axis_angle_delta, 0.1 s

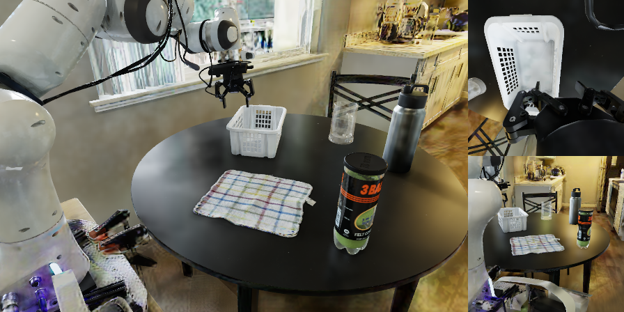R 737 238 145, 5 -8 -100, -56 82 -10, 88. Camera 2 -569 490, 59 67 -45, 74 -67 -2

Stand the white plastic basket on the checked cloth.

position: -0.6 -0.2 -2.8; rotation: 0.35 0.12 -0.93 1.1; gripper: 5.2
